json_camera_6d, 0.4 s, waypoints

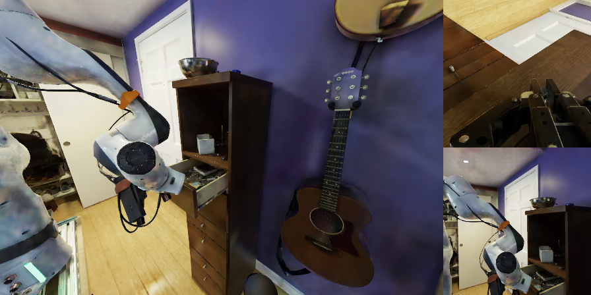R -241 170 582, -21 44 87, -55 -79 27, 12. Camera 489, 0 -96 -30
{"arm": {"position": [-0.241, 0.170, 0.582], "rotation": [-0.810, 0.423, -0.407, -0.548, -0.793, 0.265], "gripper": 0.012}}

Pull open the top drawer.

{"arm": {"position": [-0.259, 0.174, 0.562], "rotation": [-0.802, 0.448, -0.394, -0.564, -0.785, 0.257], "gripper": 0.000}}
